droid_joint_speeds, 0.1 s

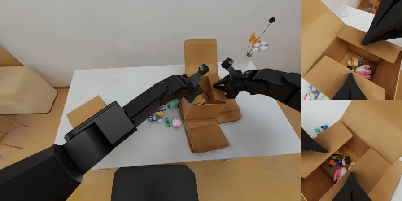R joints -34 55 58 -89 -54 16 33, 558 -255 202, 45 45 -77, 73 -69 2, 0. L joints 30 1 -53 72 25 -10 -40, 551 -177 191, 37 -70 -61, -87 -49 3, 0. Torso joints 14. Base. Camera 220 24 672, 50 0 -87, 0 -100 0

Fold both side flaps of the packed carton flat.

[0.02, 0.00, 0.00, 0.00, 0.01, 0.00, -0.03, 1.00, 0.08, -0.03, -0.16, -0.07, 0.09, 0.06, -0.05, 1.00, 0.000, 0.000, 0.000, 0.00]
